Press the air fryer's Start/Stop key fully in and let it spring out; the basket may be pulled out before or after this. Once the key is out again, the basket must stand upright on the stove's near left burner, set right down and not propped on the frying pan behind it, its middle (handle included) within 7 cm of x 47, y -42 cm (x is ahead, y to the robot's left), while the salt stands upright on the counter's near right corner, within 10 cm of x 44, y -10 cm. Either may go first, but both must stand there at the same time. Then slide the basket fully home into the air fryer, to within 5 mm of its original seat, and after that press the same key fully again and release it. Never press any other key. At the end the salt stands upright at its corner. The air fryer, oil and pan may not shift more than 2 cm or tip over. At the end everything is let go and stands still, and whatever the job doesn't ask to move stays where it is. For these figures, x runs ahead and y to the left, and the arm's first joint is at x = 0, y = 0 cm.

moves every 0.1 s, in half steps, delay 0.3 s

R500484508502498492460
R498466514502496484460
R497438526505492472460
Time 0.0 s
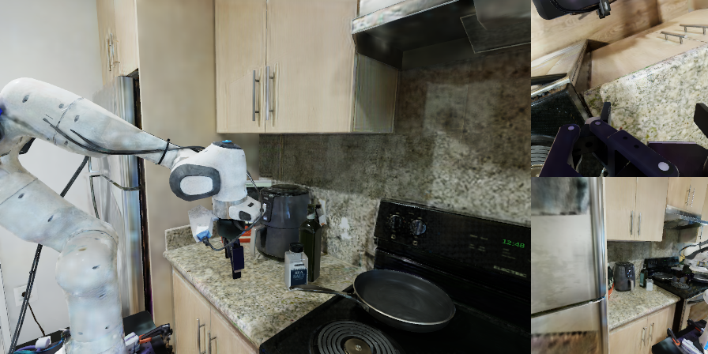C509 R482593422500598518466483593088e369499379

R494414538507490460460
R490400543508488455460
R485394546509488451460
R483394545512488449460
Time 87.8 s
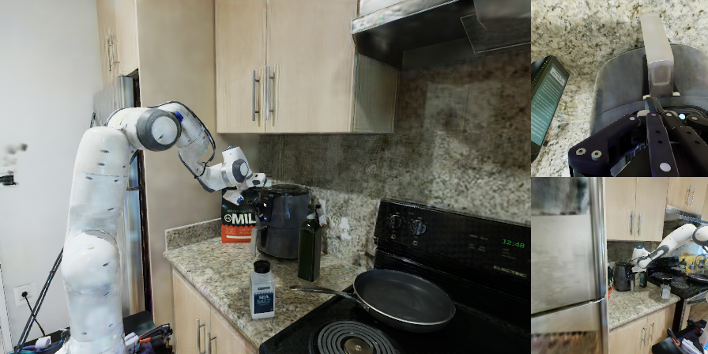C509 R500592535537591520451501587000e420496425

R407426425
R429456433
R451482445
R467504456
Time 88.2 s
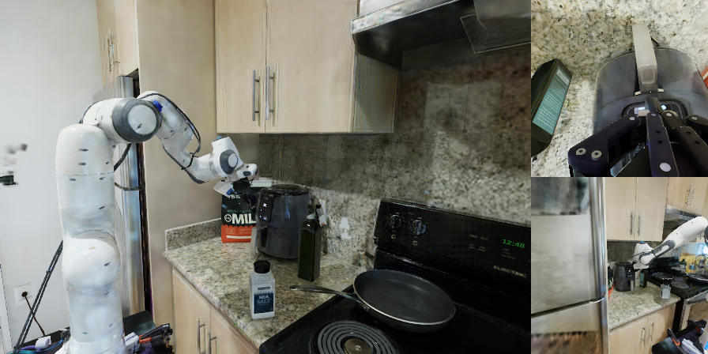C509 R491582532537590522451499587000e411493419

R476514466
R479516471
R480512474
R484508475
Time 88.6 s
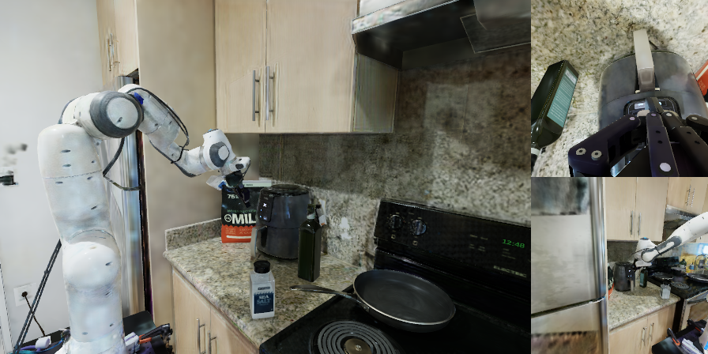C509 R486576528538590521452500588000e404491414

R489500480
R494498486
R498496493
hold
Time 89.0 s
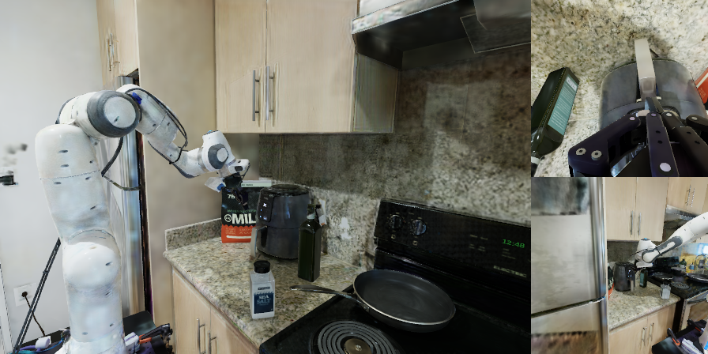C509 R484578525536591521451500587000e402491413

R503500503
R505502505
R505502505
R502502507
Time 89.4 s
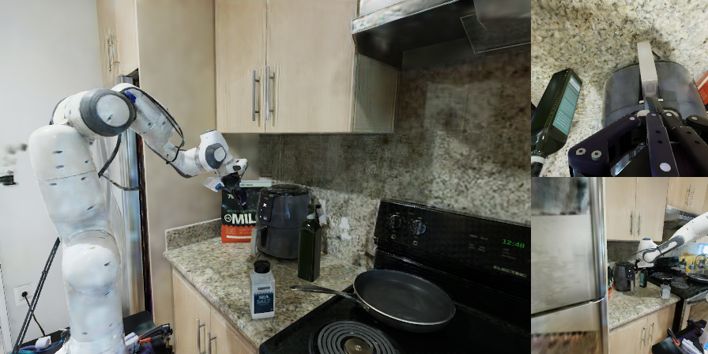C509 R483578524537591520451500587000e400490412

R502502507
R502502507
R502502507
R502502507
R502502507
R502500507
R502498507
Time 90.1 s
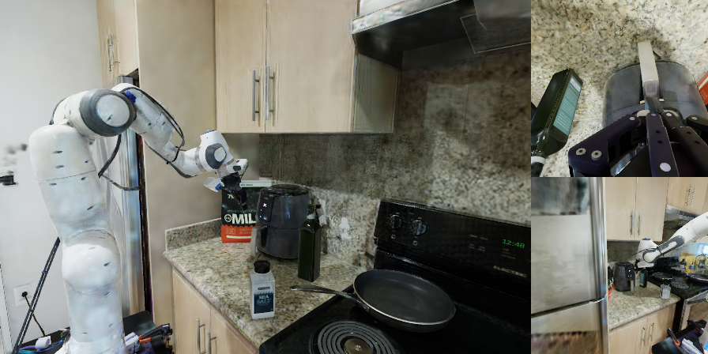C509 R484578524537591520451500587000e400490412

R502496507
R501496504
R501498502
hold
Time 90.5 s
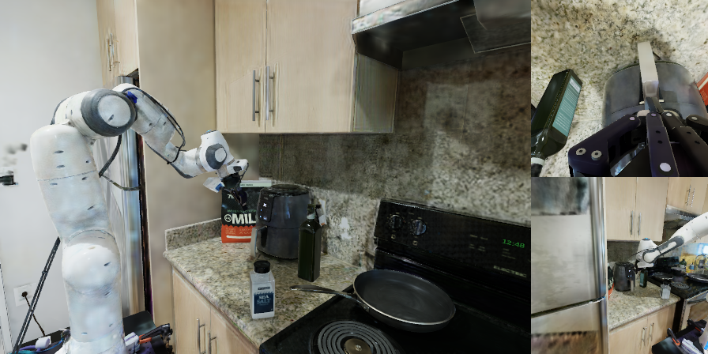C509 R484578524537591520451500587000e401490412

hold
hold
R500500500500502500540
R500500500500502500540
R500500500500502500540
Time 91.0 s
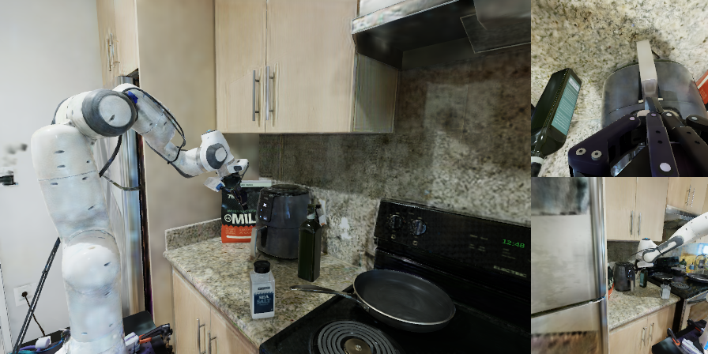C509 R484578524537591521451500587000e401490412

R500500500500502500540
R500500500500502500540
R500500500500502500540
R500500500500502500540
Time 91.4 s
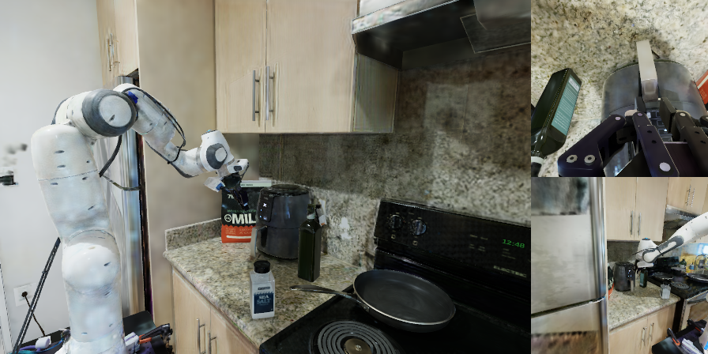C509 R484578524537591521451500587032e401490412

R500500500500502500537
R498500499500502500527
R498500499500500500518
R498500499500500500508
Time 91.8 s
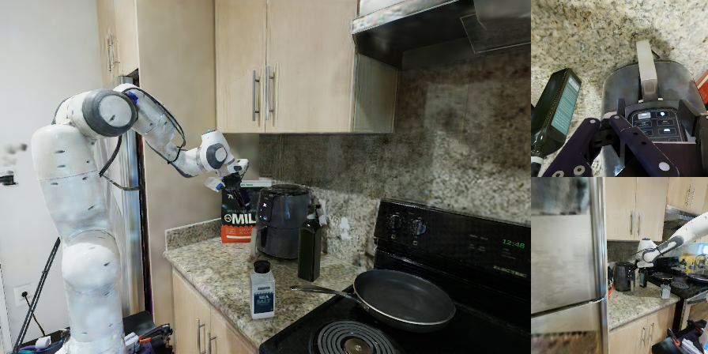C509 R484578525537591521451500587070e401490412

hold
hold
hold
hold
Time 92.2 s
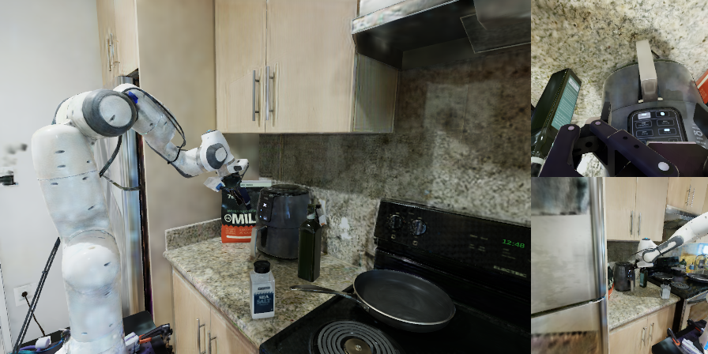C509 R484578525537591521452500587088e401490412

hold
hold
hold
hold
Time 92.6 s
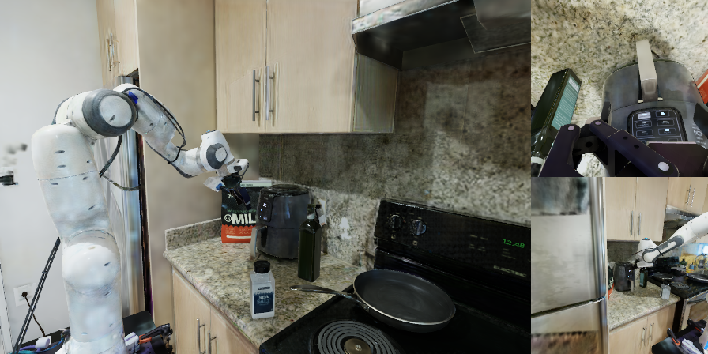C509 R484578525537591521452500587088e401490412

hold
hold
hold
hold
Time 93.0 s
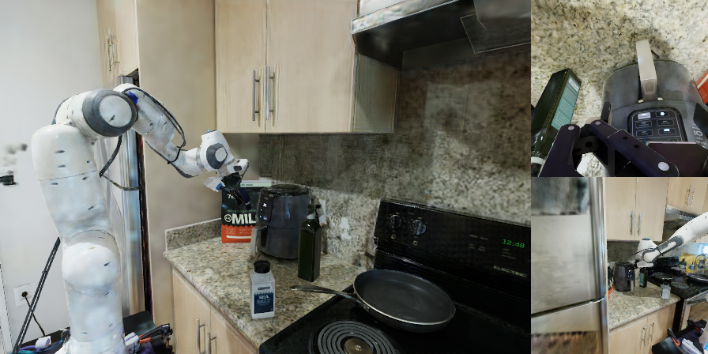C509 R484578525537591521452500587088e401490412

hold
hold
hold
hold
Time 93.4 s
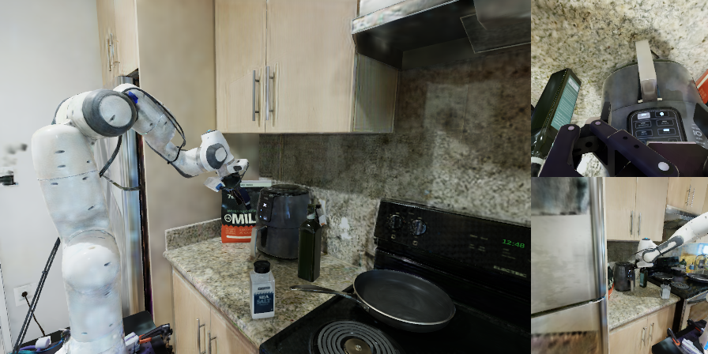C509 R484578525536591521451500587088e401490412

done
